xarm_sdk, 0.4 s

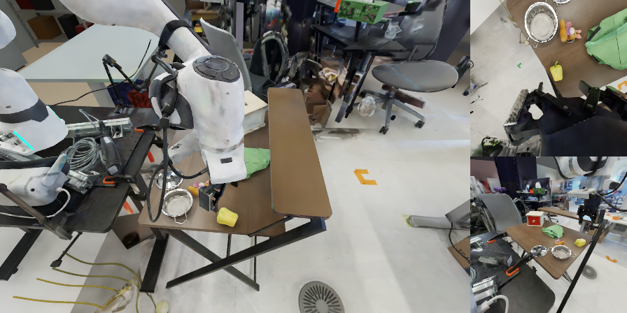R 674 -197 132, 0 -1 -100, 46 89 -1, 88. Camera 734 -503 613, -7 69 -72, 99 11 0
arm.set_servo_cartesian([674.0, -196.8, 132.3, -179.5, 0.0, 152.3])
arm.set_gripper_position(844)

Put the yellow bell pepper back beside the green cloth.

arm.set_servo_cartesian([678.0, -195.0, 73.4, -179.9, -0.1, 163.6])
arm.set_gripper_position(721)
